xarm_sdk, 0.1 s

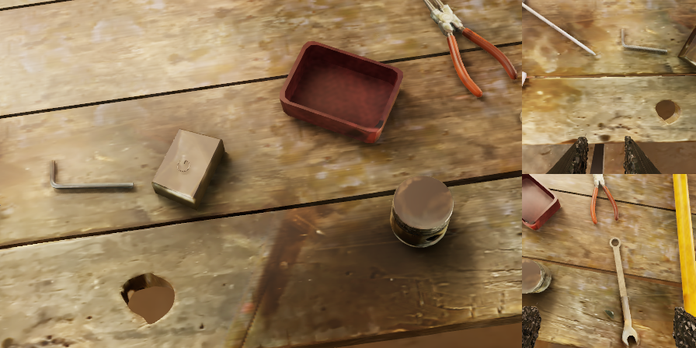R 263 -278 204, 59 7 -81, 11 -99 -1, 86. L 312 250 228, 32 -3 -95, -9 -100 0, 25. Camera -2 6 761, 44 0 -90, -17 -98 -8
right.set_servo_cartesian([262.6, -277.8, 204.3, -179.6, -36.2, 6.2])
right.set_gripper_position(781)
left.set_servo_cartesian([312.0, 250.0, 227.7, -179.9, -18.7, -5.4])
left.set_gripper_position(230)

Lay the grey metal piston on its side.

right.set_servo_cartesian([272.7, -257.5, 193.2, -179.0, -45.0, 3.9])
right.set_gripper_position(780)
left.set_servo_cartesian([328.0, 220.4, 200.8, -179.4, -16.8, -5.0])
left.set_gripper_position(227)
